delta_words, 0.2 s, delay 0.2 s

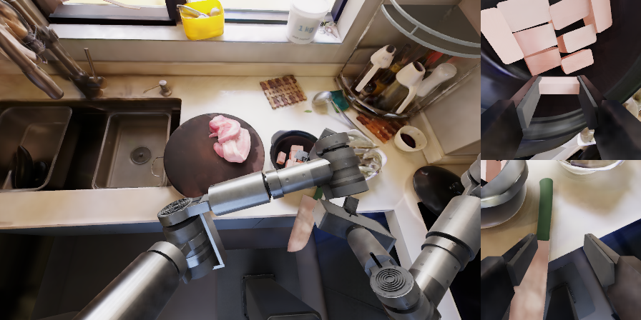R 302 572 112, 22 81 54, 93 0 -37, 44. L 252 588 240, 26 94 24, 50 -34 80, 33. Camera 654, 5 92 40, 100 -5 0

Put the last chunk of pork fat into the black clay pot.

R close 1 L down 4 near 1 tipaway 0 open 12
